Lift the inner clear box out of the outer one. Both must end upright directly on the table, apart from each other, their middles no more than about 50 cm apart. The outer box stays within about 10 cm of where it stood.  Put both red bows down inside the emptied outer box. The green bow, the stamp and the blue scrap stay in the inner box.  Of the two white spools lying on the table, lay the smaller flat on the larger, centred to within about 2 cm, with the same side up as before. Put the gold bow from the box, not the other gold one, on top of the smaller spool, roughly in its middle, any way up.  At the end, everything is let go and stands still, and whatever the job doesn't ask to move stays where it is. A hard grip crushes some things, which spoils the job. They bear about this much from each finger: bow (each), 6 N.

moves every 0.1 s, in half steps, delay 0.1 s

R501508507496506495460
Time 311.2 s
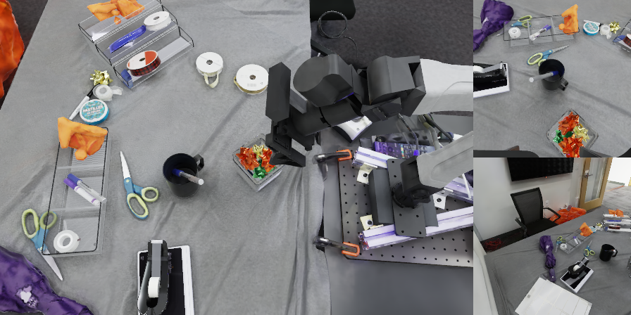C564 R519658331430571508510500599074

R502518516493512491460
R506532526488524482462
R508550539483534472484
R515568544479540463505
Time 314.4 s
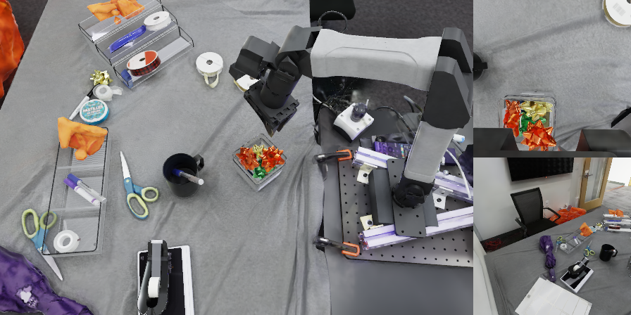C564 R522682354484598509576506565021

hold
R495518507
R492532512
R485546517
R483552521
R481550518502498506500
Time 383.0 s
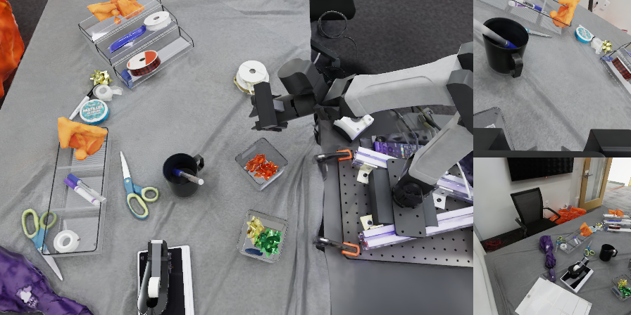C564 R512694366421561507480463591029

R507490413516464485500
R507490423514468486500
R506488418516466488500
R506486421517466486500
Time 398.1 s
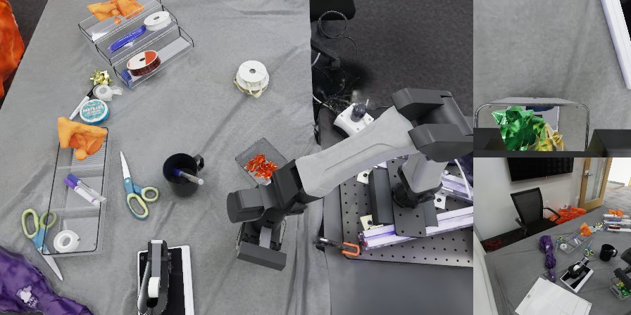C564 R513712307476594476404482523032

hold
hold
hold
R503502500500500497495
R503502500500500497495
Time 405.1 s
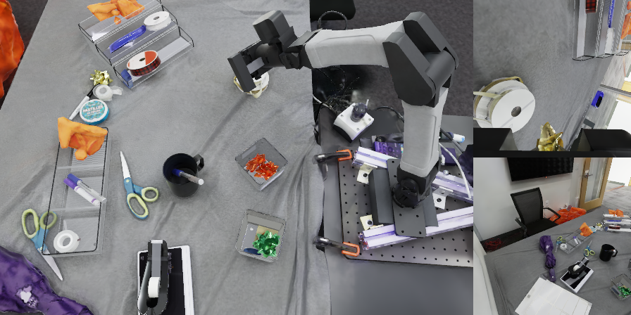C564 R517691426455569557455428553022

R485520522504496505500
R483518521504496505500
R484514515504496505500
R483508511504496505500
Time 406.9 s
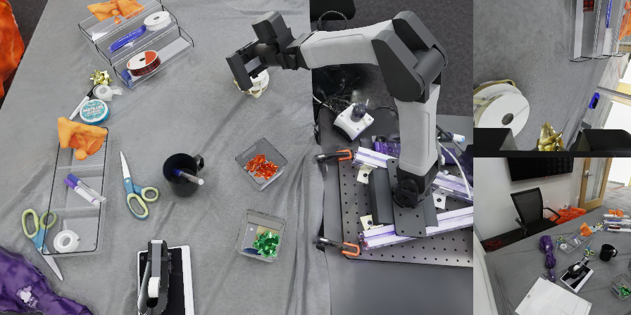C564 R515694430452566557457425550022

R509542485
R512546483496500495500
R510542484
R509542485
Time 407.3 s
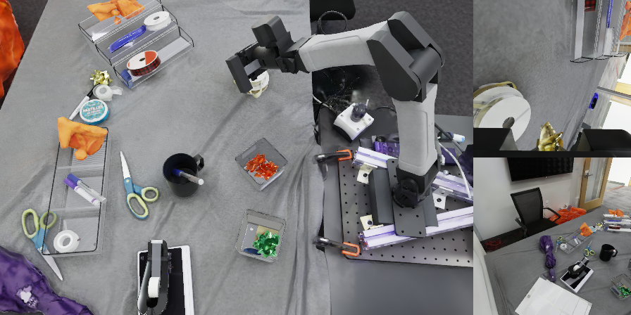C564 R515696430452565558458424550022

R509542485496500495500
R510544484496500495500
R512544483495500494500
R512540483495500494500
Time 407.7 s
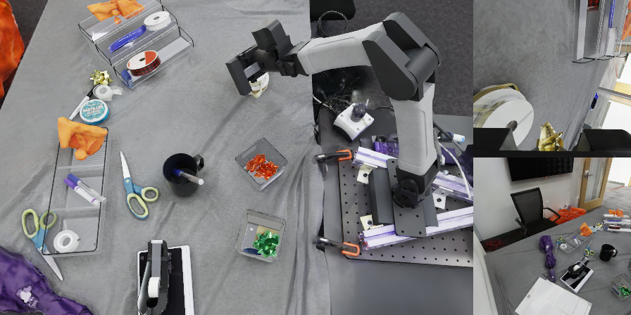C564 R515699430451565558458424550022

R510534484495500494500
R510528484496500495500
R510526484496500495500
R512526483496500495500
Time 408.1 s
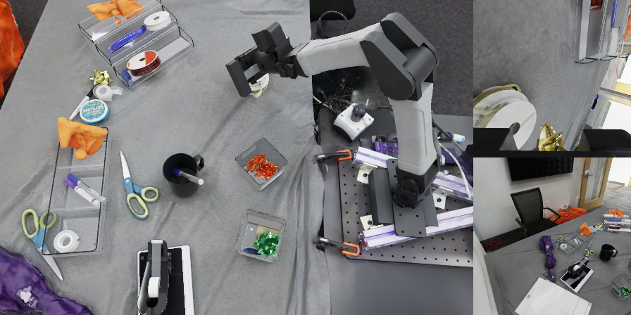C564 R514700430451565558458424549022

R512528483495500494500
R510524484495500494500
R505512491
R503508495
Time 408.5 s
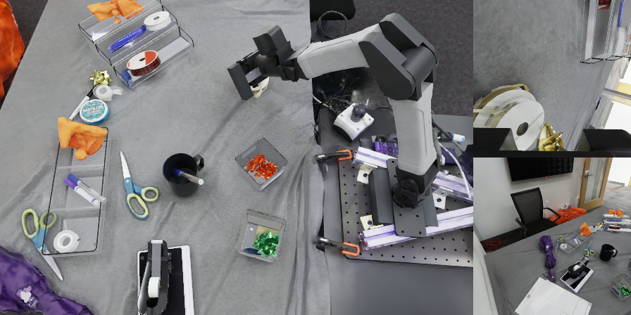C564 R516702429452566557457425550022

R503506495
R502504496
R502502496
hold
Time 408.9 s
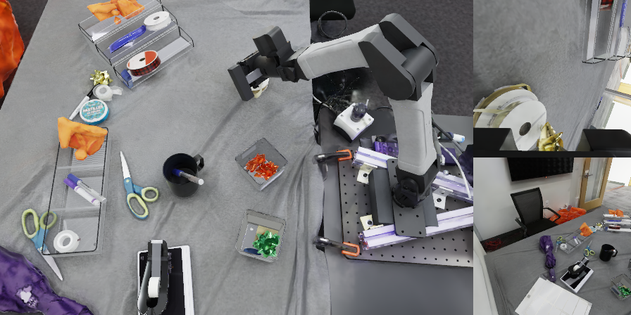C564 R516703429452567557456426551022

hold
R500502497499500498527
R500502497499500498527
R502502499499500498516
hold
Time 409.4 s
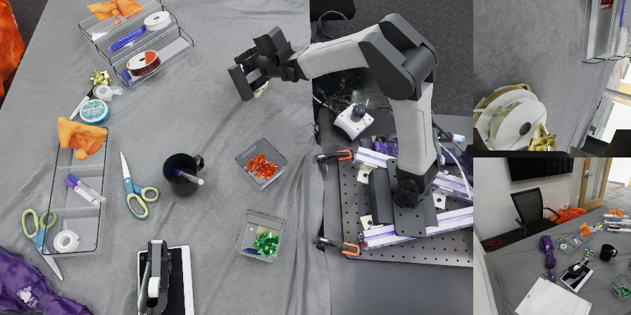C564 R516703429452567557456426551050

hold
hold
hold
R505486491
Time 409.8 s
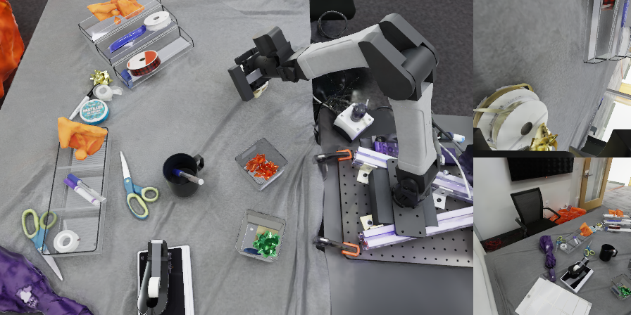C564 R516703428453568557456426551049

R512474483
R520460474
R524438473
R523408477506502508500
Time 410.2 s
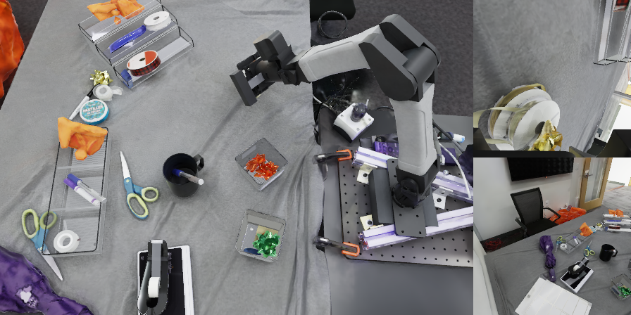C564 R519706425455571554453430553049

R518392481509502511500
R521390478507502509500
R523396474505502506500
R526412474
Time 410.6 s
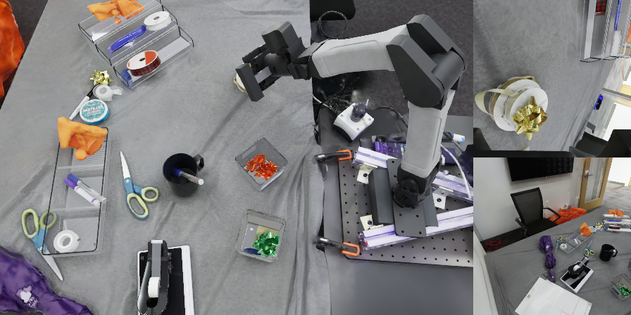C564 R521693421453568556455427551049

R526428474
R520452484
R515468490
R512476496
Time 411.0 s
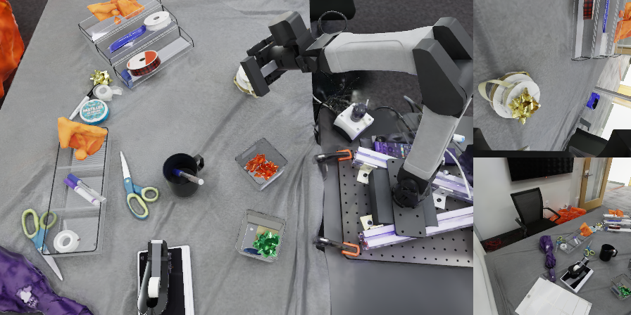C564 R524685419452568556454427551049

R509476498
R506472501504504505500
R506470501504504505500
R503472500504504505500
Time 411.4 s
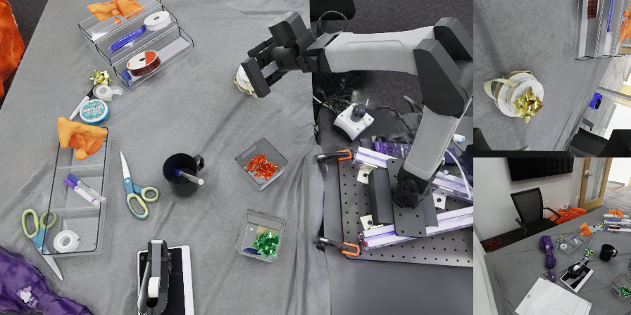C564 R524685418454569555454428552049

R501476502504502505500
R498486501
R498496501
hold
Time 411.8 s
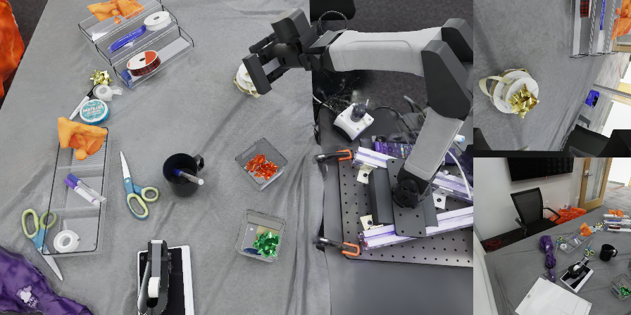C564 R525682418453568557456426551049

hold
hold
hold
hold
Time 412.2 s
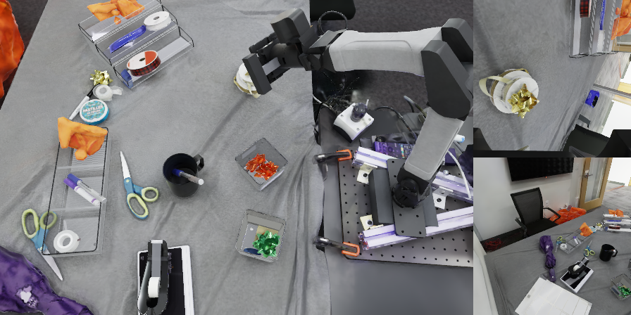C564 R525682418453568557456426551049

hold
hold
hold
hold
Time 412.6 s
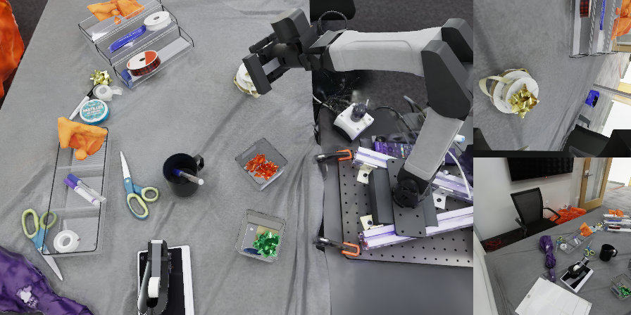C564 R525682418453568557456426551049

hold
hold
hold
hold
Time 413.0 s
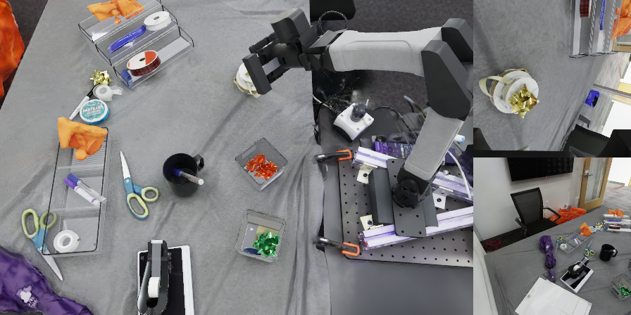C564 R525682418453568557456426551049

done
